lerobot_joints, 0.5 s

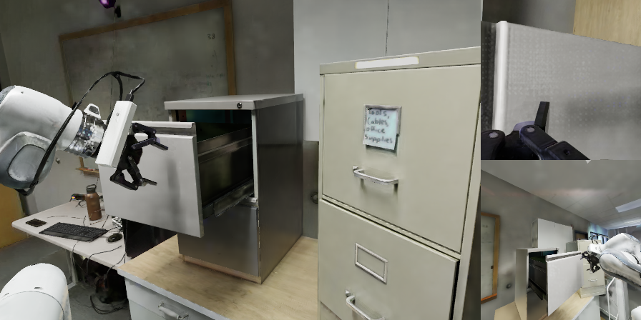R joints 145 93 -149 -161 44 128 -113, 348 29 546, 82 -21 -53, -54 -4 -84, 87. Camera -174 -560 735, 81 54 -23, 55 -83 -5
{"j1.pos": 144.8, "j2.pos": 93.2, "j3.pos": -148.7, "j4.pos": -161.1, "j5.pos": 44.5, "j6.pos": 128.1, "j7.pos": -112.5, "grip.pos": 100}

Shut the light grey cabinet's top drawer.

{"j1.pos": 142.7, "j2.pos": 83.7, "j3.pos": -143.5, "j4.pos": -158.4, "j5.pos": 49.4, "j6.pos": 136.8, "j7.pos": -114.0, "grip.pos": 100}
